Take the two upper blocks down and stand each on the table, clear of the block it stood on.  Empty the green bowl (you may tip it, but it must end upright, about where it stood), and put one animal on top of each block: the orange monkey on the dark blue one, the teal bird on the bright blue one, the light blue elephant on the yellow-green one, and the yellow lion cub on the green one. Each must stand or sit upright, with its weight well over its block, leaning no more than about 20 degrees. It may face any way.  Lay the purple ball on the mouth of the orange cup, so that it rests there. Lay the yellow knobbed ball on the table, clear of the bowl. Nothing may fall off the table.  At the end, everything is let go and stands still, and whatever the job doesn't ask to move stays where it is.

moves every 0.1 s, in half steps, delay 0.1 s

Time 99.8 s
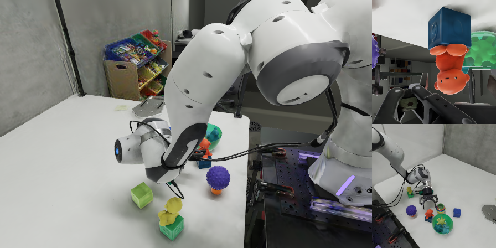C534 R515635414571544556439498579088e541518340

R517432522469524528500
R533442530465526532500
R541456533462526535500
R545466532462526538500
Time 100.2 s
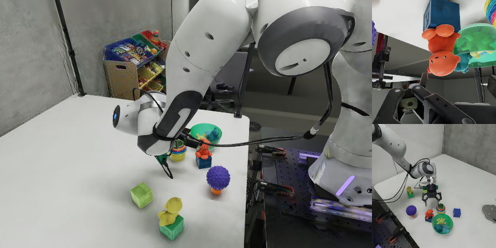C534 R515627421570560540450500587088e544507347

R547476530462524538500
R547482527463524537500
R547486527463524537500
R545490529464524538500
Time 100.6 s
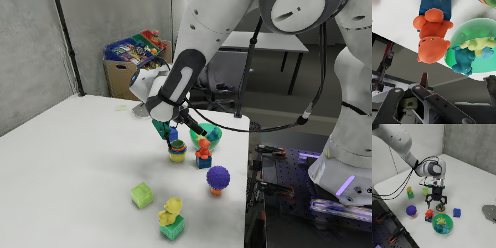C534 R520625429562576519463508592088e549496358

R543494532464524538500
R541496533466522540500
R538498530466522540500
R536502527467522538500
